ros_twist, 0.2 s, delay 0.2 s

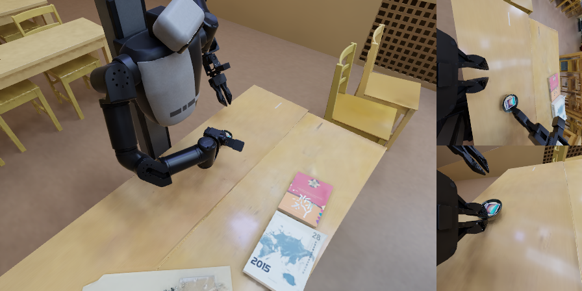R 128 173 26, -30 54 -78, 18 -78 -61, 6. L 14 380 91, 60 -10 -79, -17 -99 0, 20. Camera 720 -579 1017, -43 53 -73, 78 63 0

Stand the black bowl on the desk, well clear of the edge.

right_twist: {linear: {x: 0.014, y: -0.031, z: 0.039}, angular: {x: 0.00, y: 0.00, z: 0.00}}
right_gripper: {position: 0.021}
left_twist: {linear: {x: 0.000, y: 0.000, z: 0.000}, angular: {x: 0.00, y: 0.00, z: 0.00}}
left_gripper: {position: 0.020}
